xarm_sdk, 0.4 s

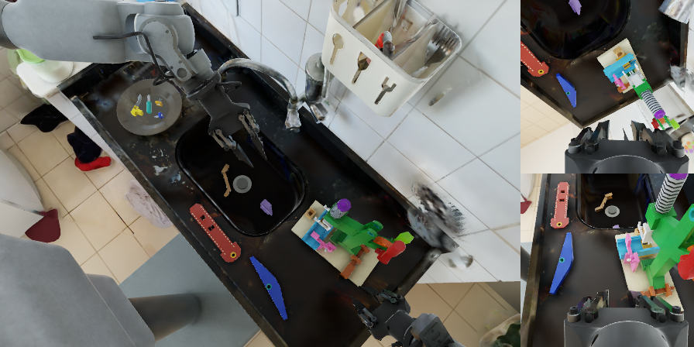R 441 -314 340, 5 49 -87, 100 -8 2, 30. L 458 30 480, 3 -73 -68, 88 -31 37, 33. Camera 293 -157 1080, 23 25 -94, 73 -68 0
right.set_servo_cartesian([440.7, -313.6, 339.8, 178.8, -29.6, 86.2])
right.set_gripper_position(284)
left.set_servo_cartesian([457.8, 30.4, 479.6, 151.5, 39.2, 51.7])
left.set_gripper_position(318)

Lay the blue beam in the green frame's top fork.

right.set_servo_cartesian([392.9, -293.3, 297.0, 178.9, -29.9, 83.1])
right.set_gripper_position(293)
left.set_servo_cartesian([457.7, 30.3, 479.7, 151.5, 39.2, 51.7])
left.set_gripper_position(321)
